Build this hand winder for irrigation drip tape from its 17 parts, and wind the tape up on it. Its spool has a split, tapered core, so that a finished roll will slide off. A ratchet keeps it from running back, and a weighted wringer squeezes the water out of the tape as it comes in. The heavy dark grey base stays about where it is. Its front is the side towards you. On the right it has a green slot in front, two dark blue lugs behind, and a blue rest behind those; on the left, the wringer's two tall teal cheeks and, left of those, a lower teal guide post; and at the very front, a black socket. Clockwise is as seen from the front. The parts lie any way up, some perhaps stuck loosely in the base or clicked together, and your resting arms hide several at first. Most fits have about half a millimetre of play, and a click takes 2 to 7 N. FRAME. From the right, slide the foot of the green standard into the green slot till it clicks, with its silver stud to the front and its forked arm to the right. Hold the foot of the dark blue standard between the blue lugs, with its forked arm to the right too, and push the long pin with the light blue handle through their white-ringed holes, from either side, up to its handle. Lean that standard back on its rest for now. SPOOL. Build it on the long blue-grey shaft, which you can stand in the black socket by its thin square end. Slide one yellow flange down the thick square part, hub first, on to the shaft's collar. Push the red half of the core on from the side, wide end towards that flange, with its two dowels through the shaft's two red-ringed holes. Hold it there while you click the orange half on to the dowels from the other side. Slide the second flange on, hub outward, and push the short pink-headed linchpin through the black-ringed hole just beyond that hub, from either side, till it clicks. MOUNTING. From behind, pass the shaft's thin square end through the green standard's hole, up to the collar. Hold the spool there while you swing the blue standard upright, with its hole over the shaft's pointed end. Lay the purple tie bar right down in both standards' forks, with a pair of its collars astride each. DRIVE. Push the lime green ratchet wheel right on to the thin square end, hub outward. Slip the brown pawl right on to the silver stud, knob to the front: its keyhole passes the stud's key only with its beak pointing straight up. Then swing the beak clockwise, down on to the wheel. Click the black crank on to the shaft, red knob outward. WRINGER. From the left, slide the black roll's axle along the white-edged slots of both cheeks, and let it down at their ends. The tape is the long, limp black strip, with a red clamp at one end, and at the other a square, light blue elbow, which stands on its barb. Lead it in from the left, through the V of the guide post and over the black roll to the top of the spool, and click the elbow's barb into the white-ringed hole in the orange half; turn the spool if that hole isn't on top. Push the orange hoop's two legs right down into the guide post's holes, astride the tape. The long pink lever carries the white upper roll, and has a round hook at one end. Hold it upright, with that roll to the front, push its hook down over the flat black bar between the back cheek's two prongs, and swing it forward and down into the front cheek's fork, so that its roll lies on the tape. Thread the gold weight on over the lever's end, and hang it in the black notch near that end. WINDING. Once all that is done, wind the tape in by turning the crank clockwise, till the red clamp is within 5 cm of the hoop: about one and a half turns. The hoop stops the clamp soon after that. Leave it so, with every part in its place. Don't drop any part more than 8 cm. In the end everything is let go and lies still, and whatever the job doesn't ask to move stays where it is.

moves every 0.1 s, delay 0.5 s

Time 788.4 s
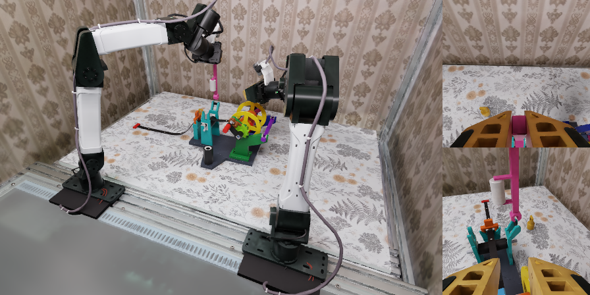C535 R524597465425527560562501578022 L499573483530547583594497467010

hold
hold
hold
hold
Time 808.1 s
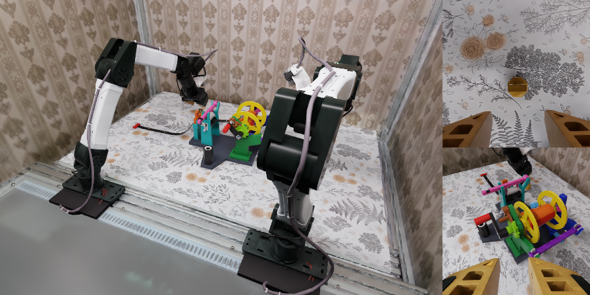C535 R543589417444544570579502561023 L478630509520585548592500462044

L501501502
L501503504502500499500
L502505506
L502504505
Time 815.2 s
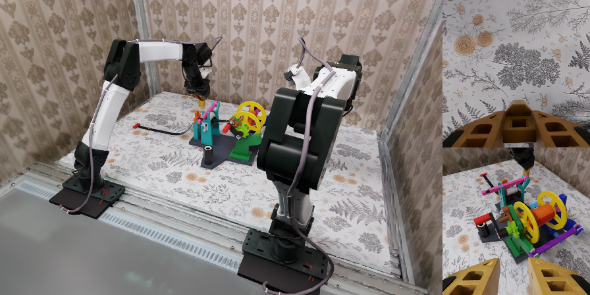C535 R543589417444544571579502561023 L484619505518590540593498462021

L501447458507496498490
L500452459508495497490
L498455460508495497490
L494462457507495498490
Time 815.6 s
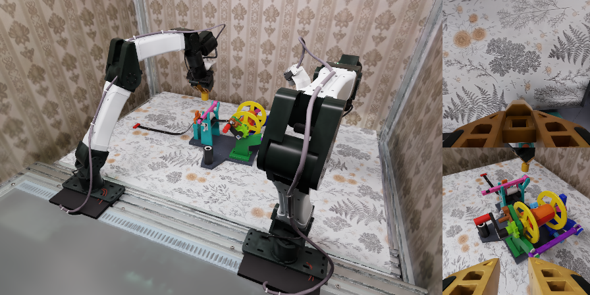C535 R543589417444544571579502561023 L488608496517590540593499463021

L492469457507495498490
L489475457506495499490
L488476457507495498490
L488475459508495497490
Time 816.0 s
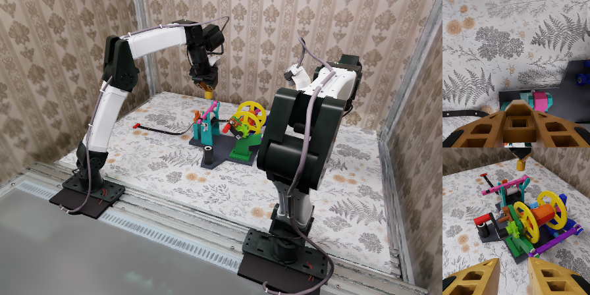C535 R543589417444544571579502561023 L492600483518590541593499463021

L487476461508495497490
L488478463509495495490
L487483464509495494490
L486486466509495494490
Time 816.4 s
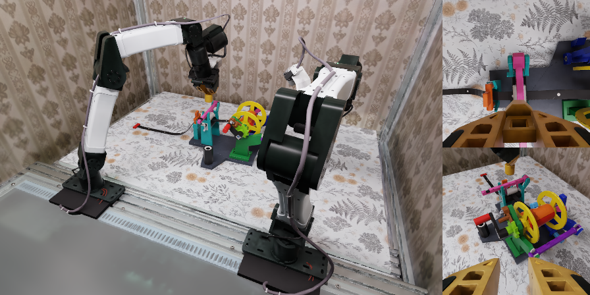C535 R543589417444544571579502561023 L493598468516590541593499464021

L488490470510495492490
L490495474511495491490
L489500476510495491490
L491505482510497492490
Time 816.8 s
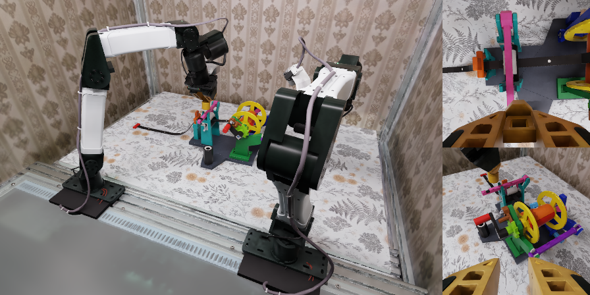C535 R543589417444544571579502561023 L491598453515590542594501465021

L494509486509498492490
L495512489508499493490
L499506493508499493490
L502502504508499493490
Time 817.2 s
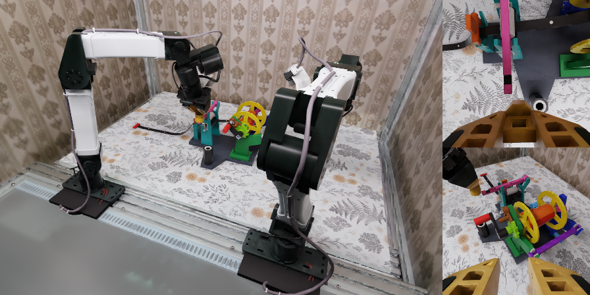C535 R543589417444544571579502561023 L486604439514589543594502465021

L504499513508498492490
L504498517508498493490
L504492515508499494490
L505486519508499494490
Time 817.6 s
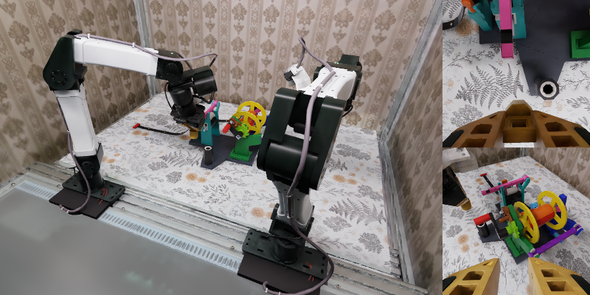C535 R543589417444544571579502561023 L481614431513589544594504465021

L505484521508499495490
L504485522508500496490
L503486520508500498490
L504486518507501499490
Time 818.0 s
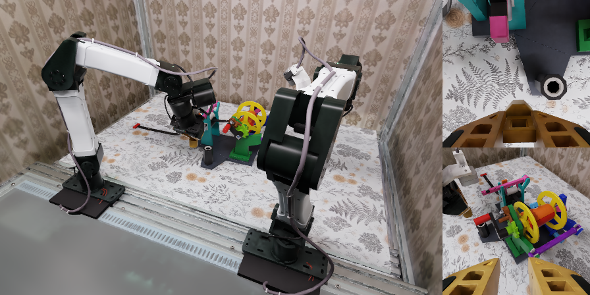C535 R543589417444544571579502561023 L481621430514589544594503465021

L502487518507501500490
L501488519507500500490
L502488517507500500490
L503488514507500499490
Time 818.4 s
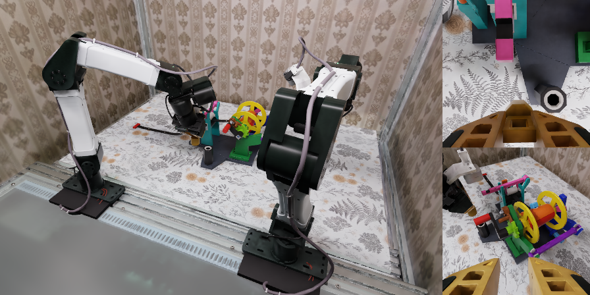C535 R543589417444544571579502561023 L482621434516588546594500467021

L504488512506501499490
L504488511506501499490
L504488511506501499490
L504488510506501499490
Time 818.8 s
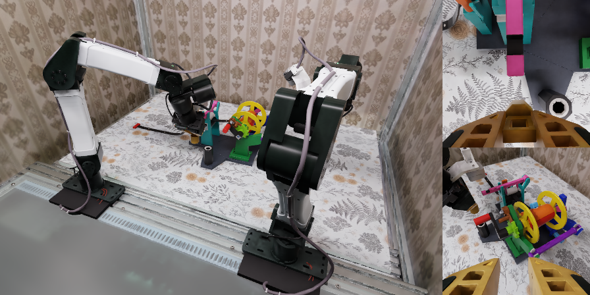C535 R543589417444544571579502561023 L482621437515587546595501467021

L504488509506500499490
L504489508505500499490
L504491506504500499490
L502495503
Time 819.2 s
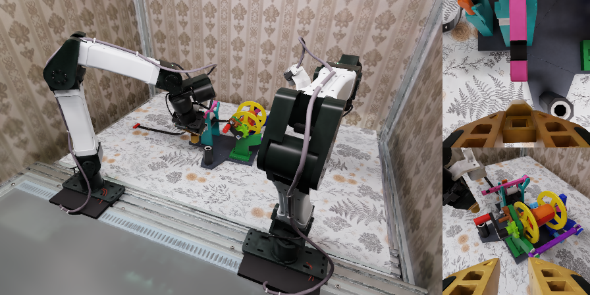C535 R543589417444544571579502561023 L482621437515587546594501467021

hold
hold
hold
hold
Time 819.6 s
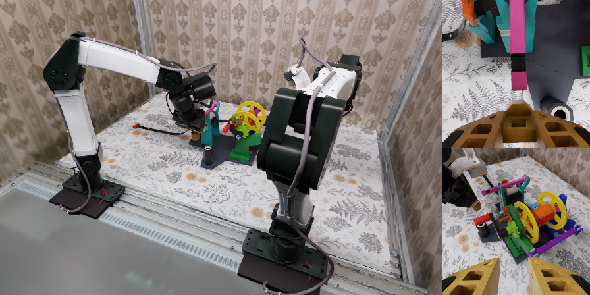C535 R543589417444544571579502561023 L482619439516585550594502466021

L503500501499500499490
L505500503
L507500505499500498490
L507501506
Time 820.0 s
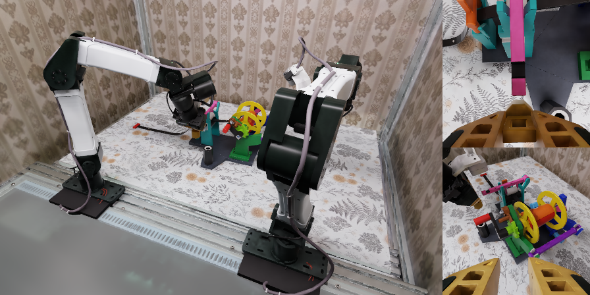C535 R543589417444544571579502561023 L482618440516584551594503466021

L506501506
L505501504
L503502504
L501503504498500499490
L501503502
L502504500
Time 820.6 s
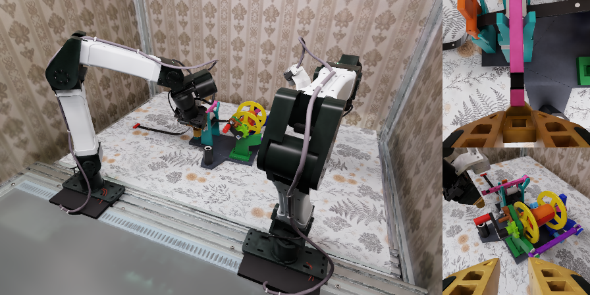C535 R543589417444544571579502561023 L484617442516584552594502467021

L503504497
L503504497
L503503497
L503503497
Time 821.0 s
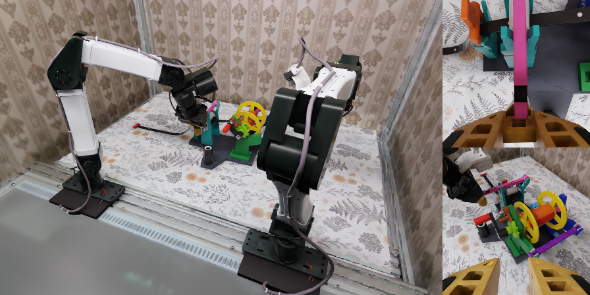C535 R543589417444544571579502561023 L484617444516584553595502468021

L502503497
L502503497
L501502497
L501502498
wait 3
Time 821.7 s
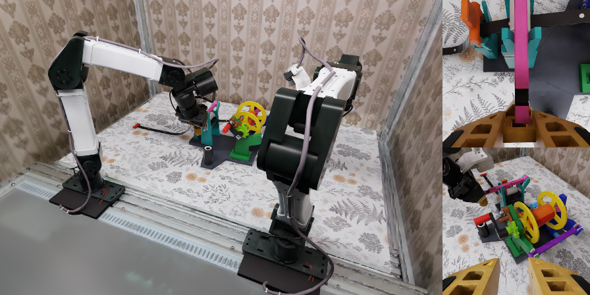C535 R543589417444544571579502561023 L484618444516584552595502468021

hold
hold
L501500502
L504500504501501499490
